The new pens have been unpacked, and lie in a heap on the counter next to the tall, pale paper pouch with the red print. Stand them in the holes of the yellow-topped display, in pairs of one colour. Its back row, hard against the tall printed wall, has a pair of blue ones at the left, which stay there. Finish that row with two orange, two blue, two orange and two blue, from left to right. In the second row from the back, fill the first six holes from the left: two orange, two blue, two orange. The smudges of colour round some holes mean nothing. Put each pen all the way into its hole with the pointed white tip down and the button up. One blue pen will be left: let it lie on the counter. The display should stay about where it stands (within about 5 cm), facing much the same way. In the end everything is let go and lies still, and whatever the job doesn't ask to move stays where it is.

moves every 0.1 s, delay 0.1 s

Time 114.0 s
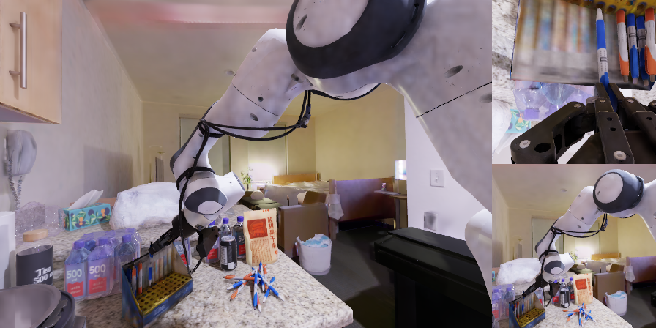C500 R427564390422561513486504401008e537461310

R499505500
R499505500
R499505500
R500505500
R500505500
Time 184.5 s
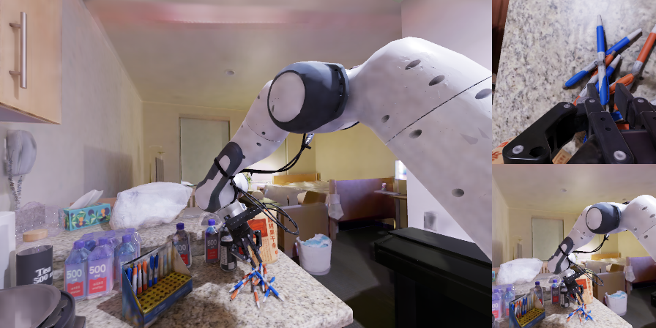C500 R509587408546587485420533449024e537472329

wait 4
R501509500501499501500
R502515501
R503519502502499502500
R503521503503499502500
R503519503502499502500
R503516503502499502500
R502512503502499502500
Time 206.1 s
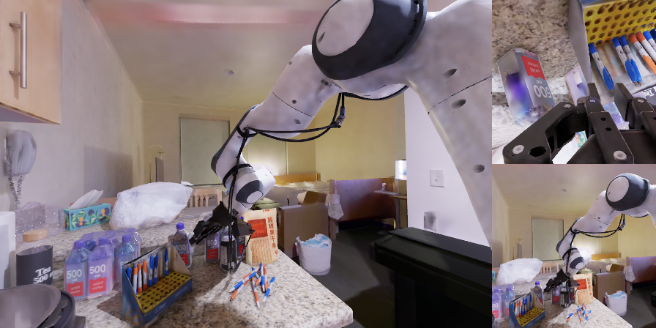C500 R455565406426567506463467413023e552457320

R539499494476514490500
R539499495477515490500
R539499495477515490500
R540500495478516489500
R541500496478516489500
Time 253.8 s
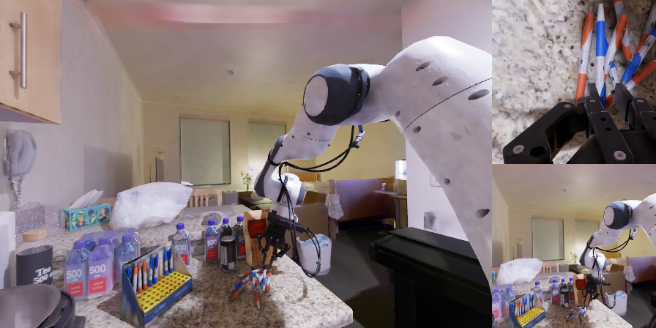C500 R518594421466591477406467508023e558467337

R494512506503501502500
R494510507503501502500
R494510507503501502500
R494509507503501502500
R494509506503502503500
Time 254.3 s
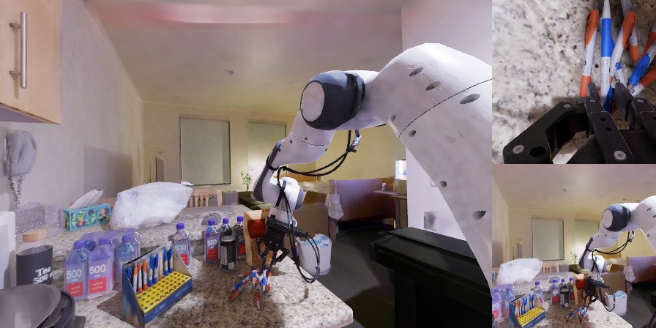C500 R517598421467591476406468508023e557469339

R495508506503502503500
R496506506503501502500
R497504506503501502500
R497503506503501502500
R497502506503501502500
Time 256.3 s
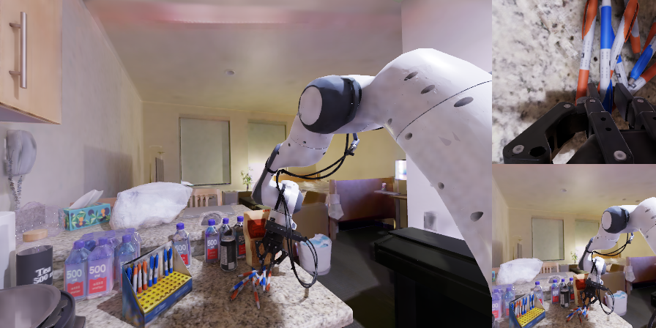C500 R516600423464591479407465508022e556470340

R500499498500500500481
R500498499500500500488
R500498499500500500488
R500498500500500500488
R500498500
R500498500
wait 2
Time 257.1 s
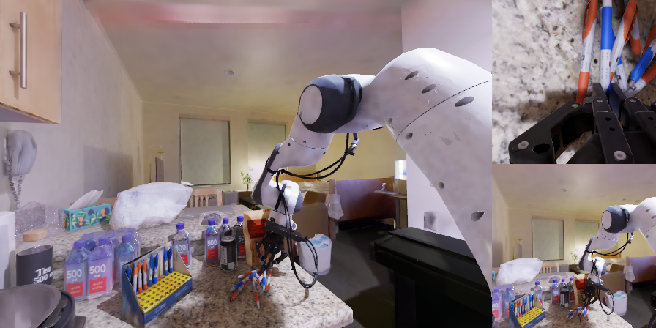C500 R515600422464591479407465508012e556470340

hold
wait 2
R500499500
R500497500
R501493500
R501489500
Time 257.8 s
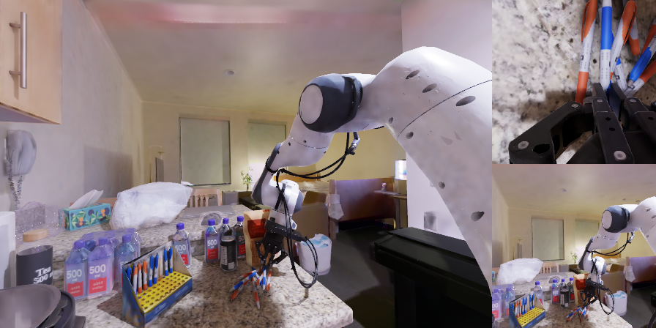C500 R515600422464591479407465508012e556470339

R502480500
R503472498
R503459495500498500490
R503449490500495501490
R500438484503489502490
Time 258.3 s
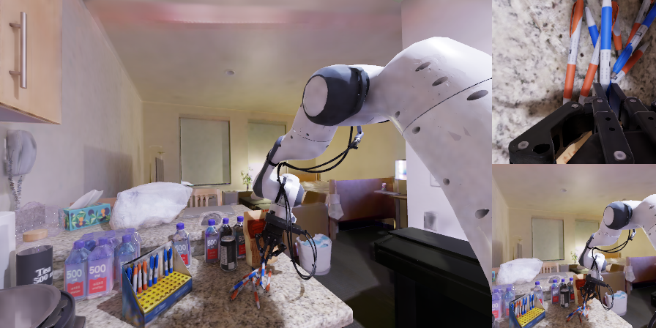C500 R515593424463591482407463507012e557467337

R498430478506484504490
R496428474509480505490
R496428470510478506490
R495431469511477506490
R495433469512477506490
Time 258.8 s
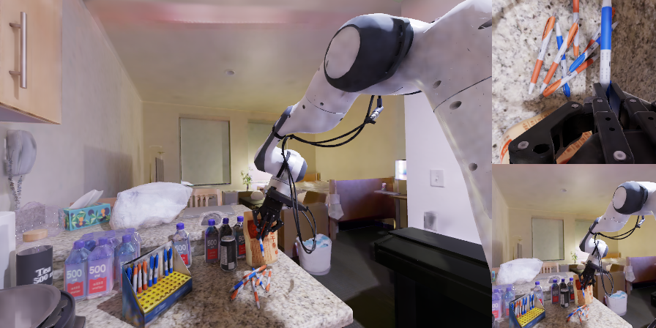C500 R511566419458590484411456485012e564456323

R499455476508483504490
R502476483504489501490
R505494489501494499490
R506504494500496498490
R505506497499497497490
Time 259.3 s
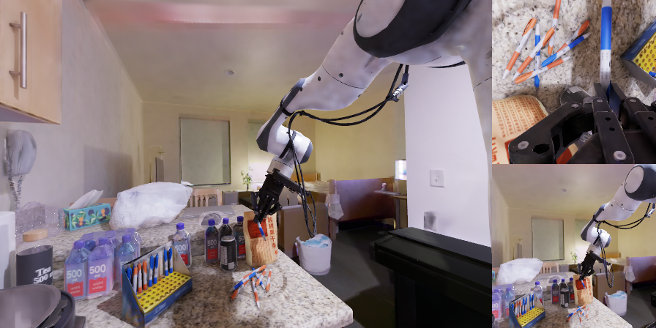C500 R509551412455588486418453467012e569450312

R504504500499498497490
R503502501
R502501502
R501500502
R500499503
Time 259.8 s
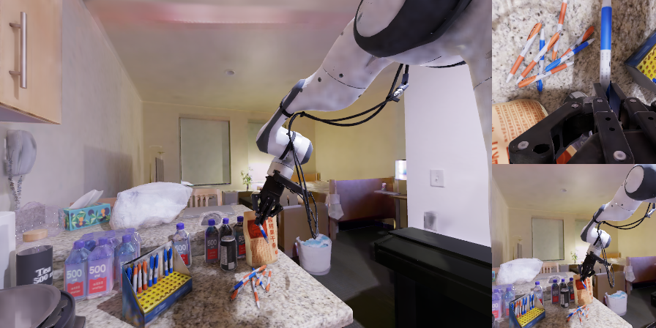C500 R510552411457589485418455465012e569450312

R500499504
R500499504
R499500503
R499501502
hold
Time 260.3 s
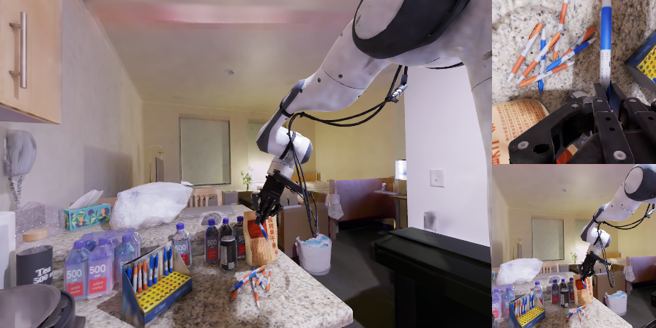C500 R511552412457589485418455466012e569450312

hold
hold
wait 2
R490499497502495504490
R479499494503490508490
R467499490506484513490
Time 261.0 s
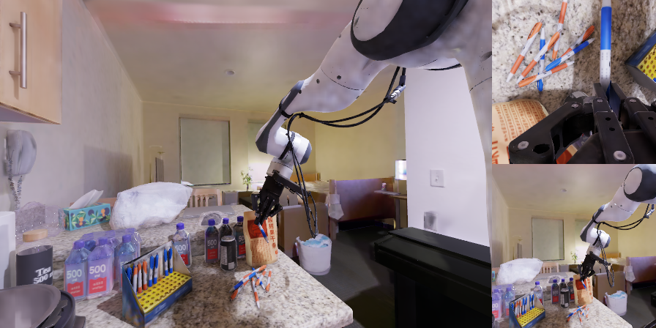C500 R510552412457589485418455466012e569450313

R459499488507481517490
R457499487508480518490
R457499487509480519490
R459498486510480520490
R460498485511481520490
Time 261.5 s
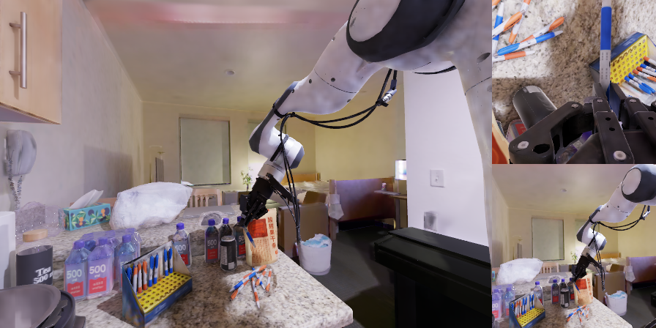C500 R495551406446582480439445443012e567451314

R463497484512481520490
R465497483512482520490
R467498481513483521490
R468498481514484521490
R469500480514485521490
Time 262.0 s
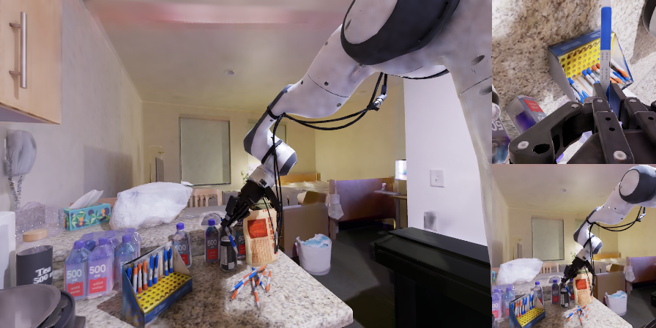C500 R480550400433570475468443424012e565452315

R470500479515485521490
R470501478515486521490
R471502478516487521490
R471504478516488521490
R471505478517489521490
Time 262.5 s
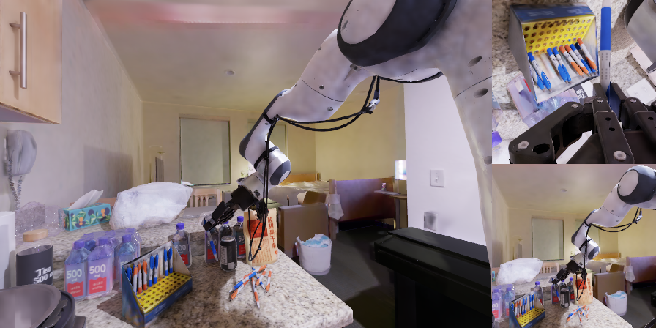C500 R467549392423556471499452412012e563453316

R469508478517490521490
R468510478518490521490
R467512478518491521490
R467514479518492521490
R464517483519493521490
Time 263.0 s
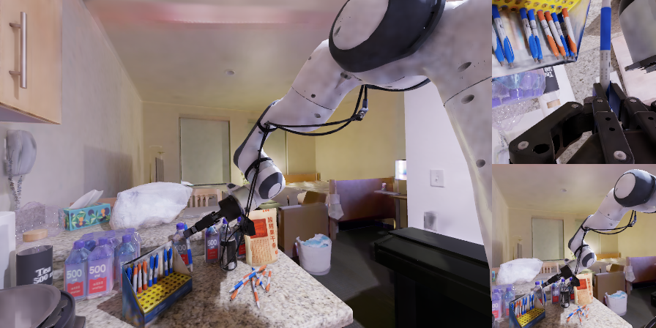C500 R455550384416543468521471407012e560455319

R462519486519494521490
R462520494517496518490
R463519502514498515490
R467517507512499512490
R472516510509500509490
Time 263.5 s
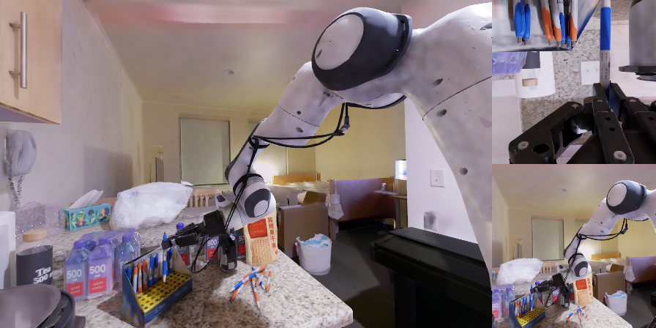C500 R440555377410527466535497406012e554460326

R478515510507501506490
R482514510505501504490
R486512508504502503490
R488511507503502502490
R489511506503502501490
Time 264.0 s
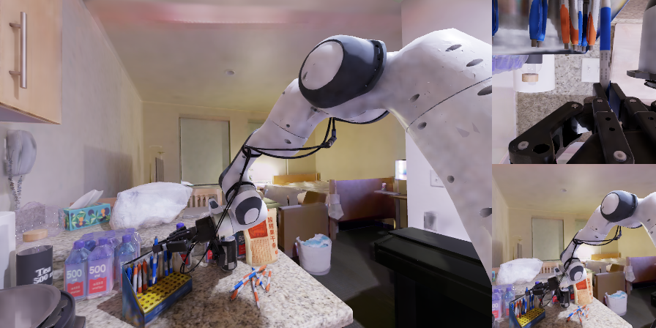C500 R434558379409523465537504407012e551465331

R489511506503502501490
R490512506503502500490
R490513506503503500490
R493512505503503500490
R495511504503503500490
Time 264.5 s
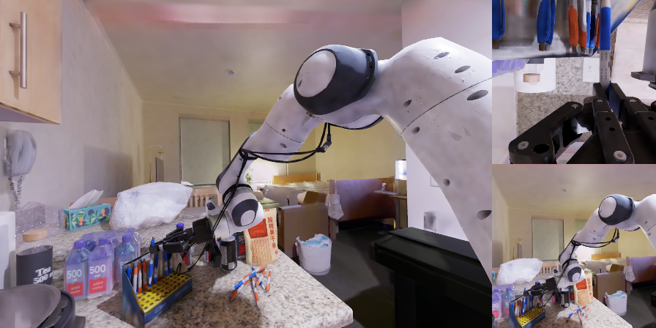C500 R431559380409522465537505407012e549468333

R496510503503503500490
R497509503503503500490
R497509503503503499490
R497509503503503499490
R498509502502503499490
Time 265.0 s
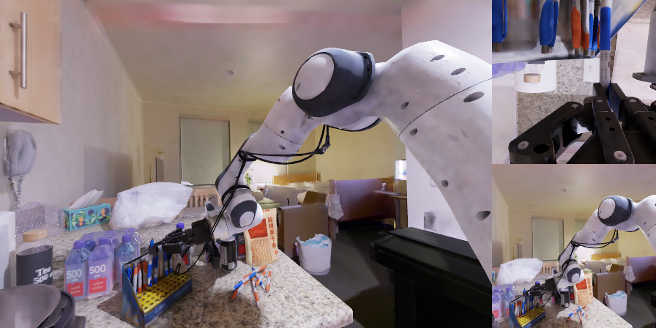C500 R430560381409521465537505407012e548468334

R500507502
R501505501
R503502501
R503500500
R502499499
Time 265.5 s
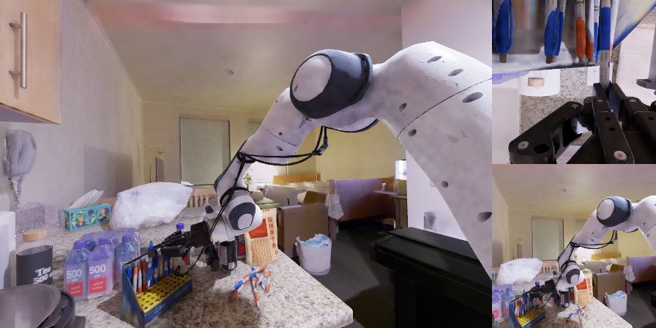C500 R429562382408522468535507406012e547469334

R502499498
R501499498
R501499498
R501499498
R501498498
R501498499
R501498499
R501498499
R497500499
R494502499
R493503500
R492506500
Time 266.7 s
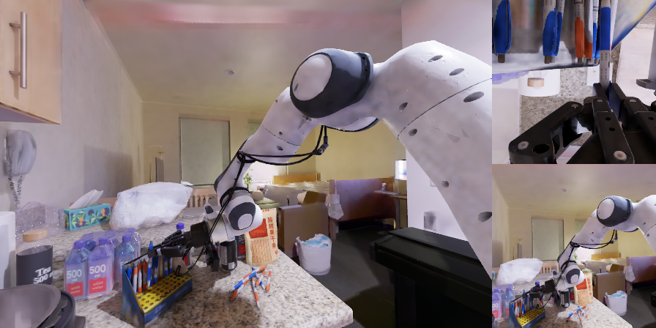C500 R429562381408523468535507406012e547469333

R493509502
R493511503
R493512503
R493511504
R494509504
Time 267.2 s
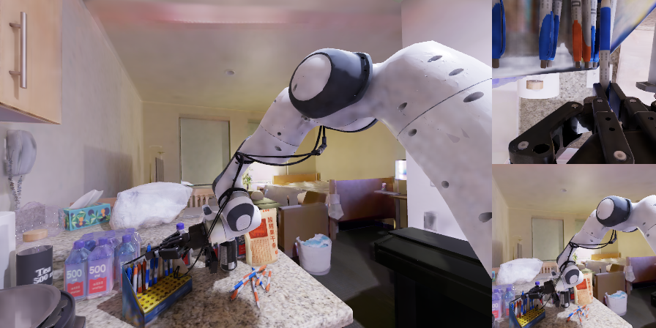C500 R428563380408523468535506406012e547469333

R494507505
R494506505
R494506505
R494505505
R494504504
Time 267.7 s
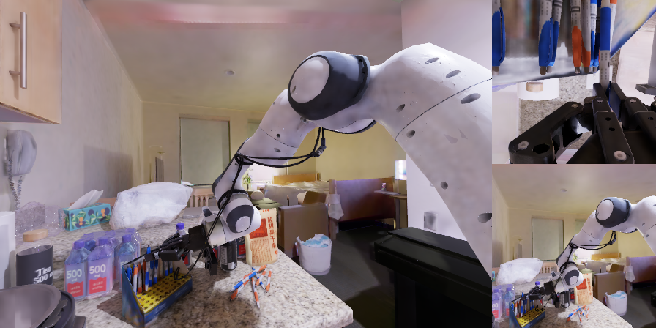C500 R428565380408523468534506406012e546470334

R496502503
R497500501
R499499501
hold
R502499500
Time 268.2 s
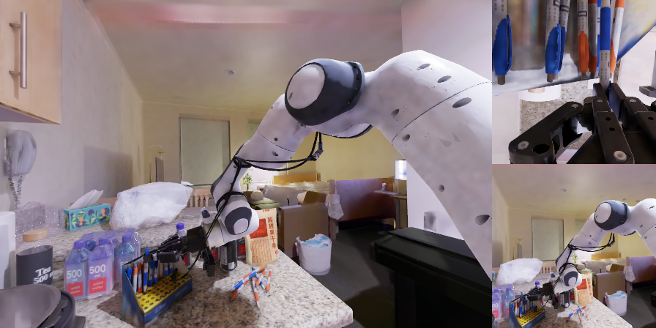C500 R426566381408522468535507406012e545472335

R502499499
R502499499
R502499499
R502499499
R502499499
R502499499
R502501499
R502502498
R502504498
R502505498
R502507498
R502508498
R502509499
R501510499
R501508499
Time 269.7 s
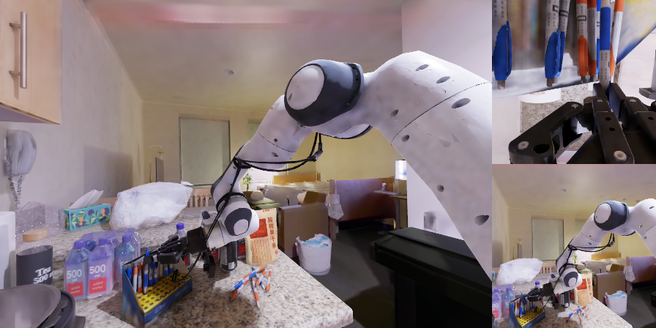C500 R426567381408523468534506406012e545472335

R501506500
R501504500
R500503500
R500503500
R500503500
R500502500
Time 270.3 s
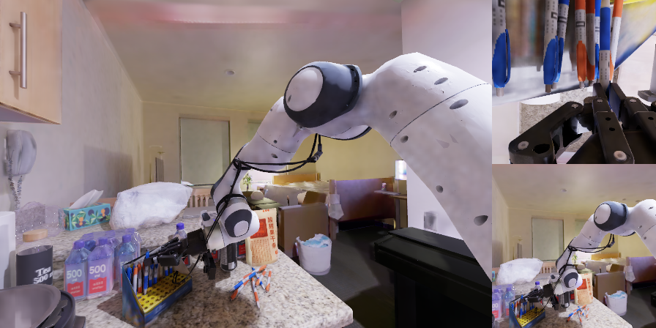C500 R426568381408523468535507406012e545473336

hold
hold
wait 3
R499503501
R498507501
R498508501
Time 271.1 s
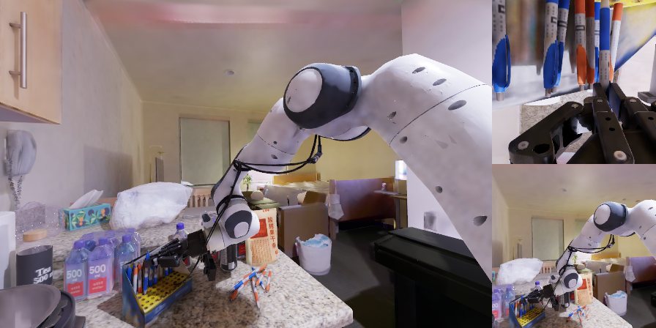C500 R427569381408523468534507406012e545473336

R498509501
R498509502
R497508502
R497508502
R497508502
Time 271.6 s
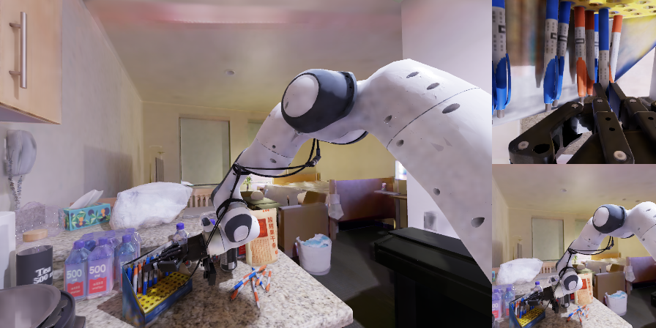C500 R427573381408523468534506406012e544475337

R497505502
R497503502
R498500502
R498499502
R498498501
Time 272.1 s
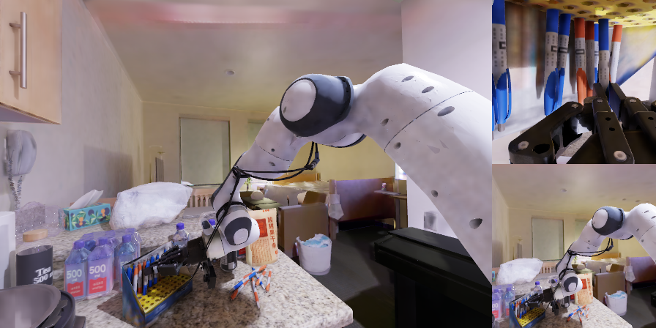C500 R426575381408523468534506406012e543476338

R498498501
R498498501
R498498501
R498499501
hold
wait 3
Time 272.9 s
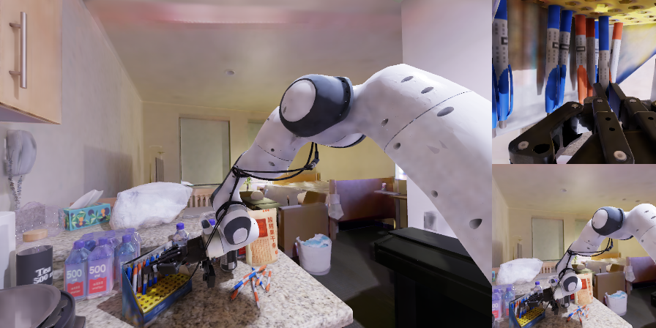C500 R426574382408523468534507406012e543476339

hold
R500500499500500500514
R500500499500500500505
R500500499500500500505
hold
hold
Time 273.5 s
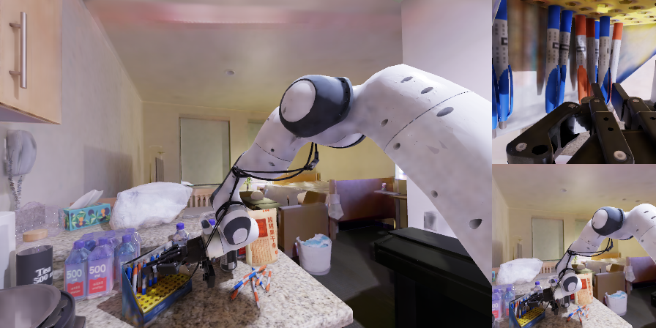C500 R426574382408523468534507406017e543476339

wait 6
R503496500
R505491501
R511483503501500498500
R517475505502500497500
R530471507506499491507
R543471507509499485507
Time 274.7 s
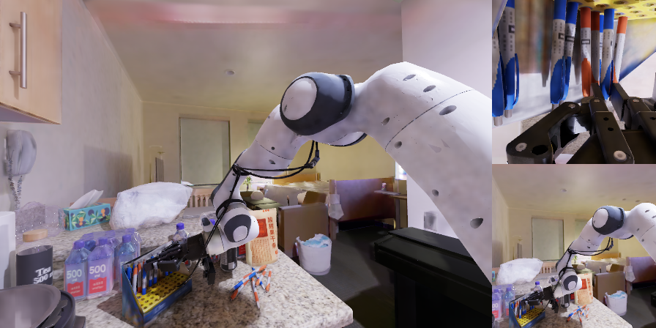C500 R426572383408523468534509406018e544475337

R540478503508499485500
R545485500509500481500
R549493496511500478500
R554500495513500475500
R556501494514499474500
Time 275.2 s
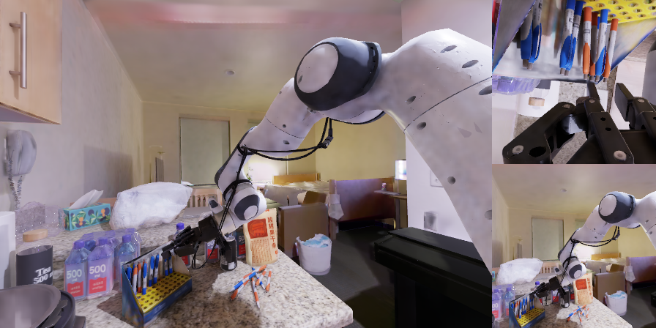C500 R437566387413539470537514408024e549466331

R557501494514499474500
R557501494515499474500
R557502495515499474500
R557502496515499475500
R556502497516499476500
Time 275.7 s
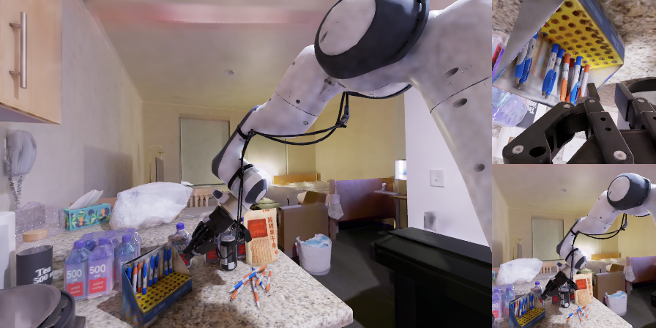C500 R454568387430568478545518413024e554457320

R555502499517499476500
R553501500517498477500
R550500500518498478500
R548500502518497479500
R546500503519497479500
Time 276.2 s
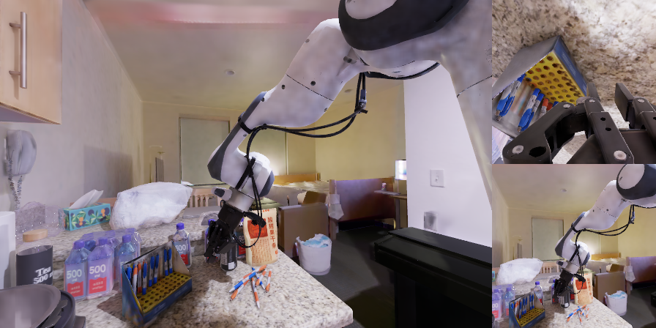C500 R473571389456589492557521421024e558452311

R545500504519496480500
R543499504519495481500
R540499504519495482500
R538498505519494482500
R536498506519494483500
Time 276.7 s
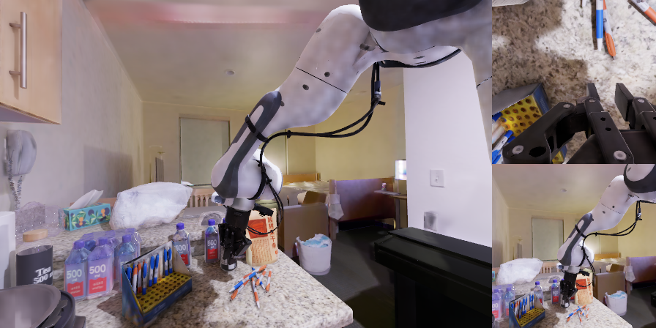C500 R488574392482598510570520431024e561450306

R534498506519493483500
R532498506519493484500
R530498506518492484500
R529499507518492484500
R528500507518492484500
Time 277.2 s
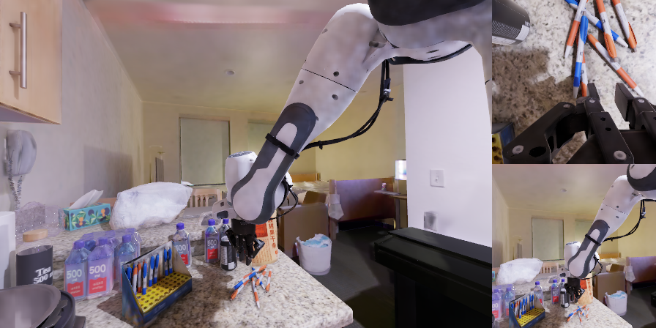C500 R501577396504595532582515444024e563449305

R529505508517491484500
R528508509516491485500
R520507507512494490500
R510511506509496497500
R502513505506496501500
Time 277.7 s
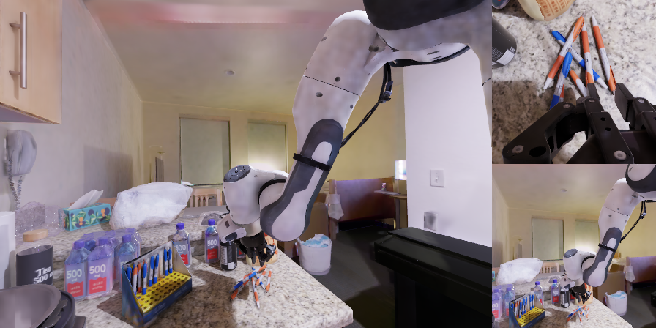C500 R511580400517585550590508457024e563449306

R498514504504496504500
R496514503503496506500
R495513502502497506500
R495511502502497506500
R494510502502497506500
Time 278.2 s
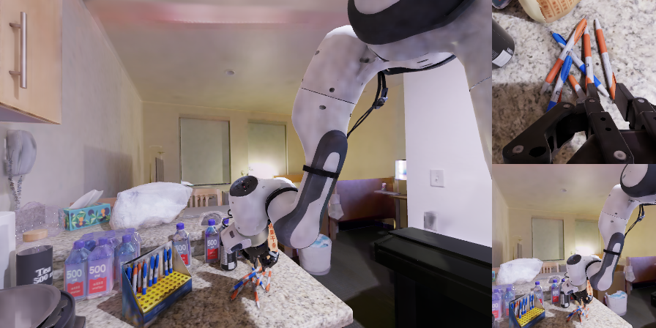C500 R512585401514583554592510461024e561451309

R494509503502497506500
R494509504502497506500
R494506504501498505500
R494503503500499505500
R494501503500499504500
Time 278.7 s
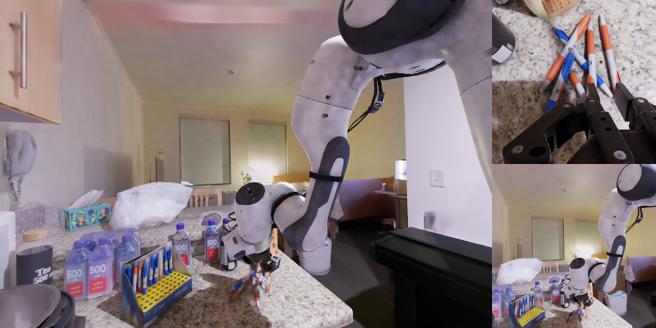C500 R512589402510582556592514464024e560452311

R495499502500499504500
R495499502501499504500
R496500501500499504500
R497500501
R498500501
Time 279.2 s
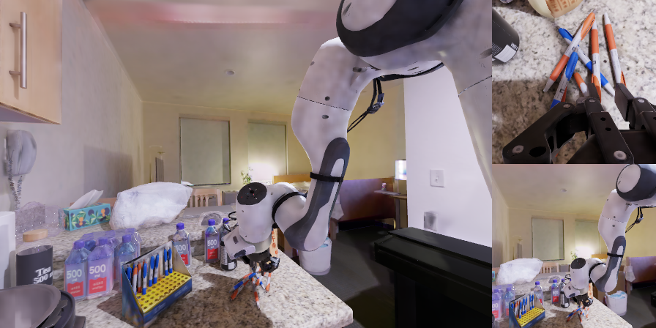C500 R511589402507583556592516465024e560452312

hold
hold
hold
hold
hold
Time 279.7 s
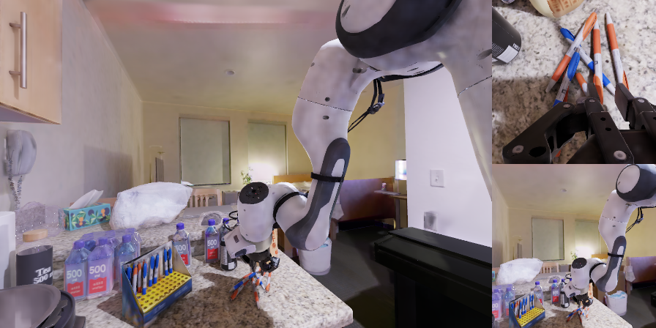C500 R511589402506583556592517465024e560452312

R499508502
R499515504
R499519505
R498520505
R498517505500501500500
R498514505
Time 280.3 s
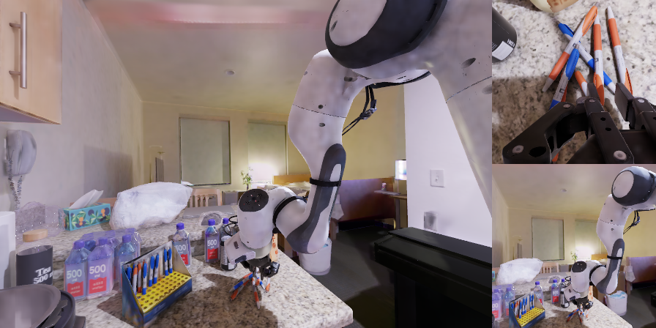C500 R511593403506583556592517465024e557454315

R498510504
R498508503
R498508503
R498506502
R499506502
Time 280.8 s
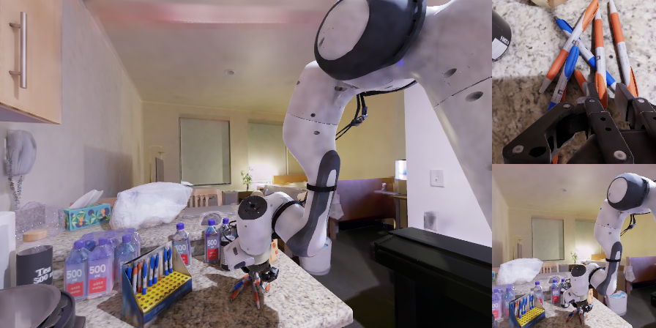C500 R510597404506583556592517464024e554456318

R499505501
R499503501
hold
hold
hold
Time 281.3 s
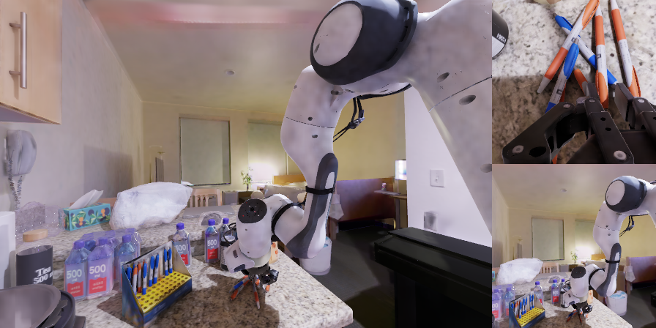C500 R510599404506583556592517464024e553457320

hold
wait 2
R500500500500500500476
R500501500500500500476
R500500500500500500480
R500500500500500500488
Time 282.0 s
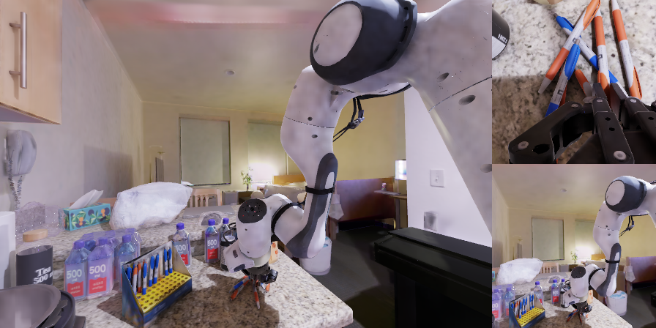C500 R510599405506583556592517464012e553457320

R498498496500500500488
R497497492500500500488
R495495485
R492492479
R491486472
R493481467
R498470470
